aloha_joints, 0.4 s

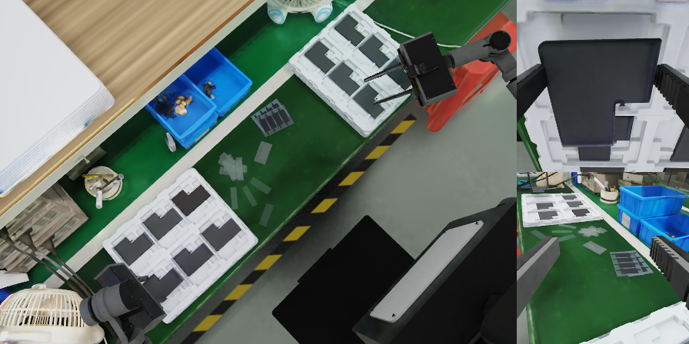R joints 102 -48 -86 -79 114 76 -84, 400 -321 194, 43 87 -24, 90 -42 8, 57. L joints -117 -73 105 -95 -34 113 -111, 439 408 61, -1 -17 -99, 100 -2 -1, 65. Camera 268 208 1187, 18 -17 -97, -70 -72 0
[-2.043, -1.278, 1.834, -1.652, -0.600, 1.979, -1.934, 0.71, 1.778, -0.843, -1.495, -1.383, 1.983, 1.331, -1.471, 0.62]

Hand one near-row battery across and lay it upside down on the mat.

[-2.043, -1.278, 1.834, -1.652, -0.600, 1.979, -1.934, 0.59, 2.007, -1.153, -1.347, -1.199, 1.631, 1.473, -1.526, 0.61]
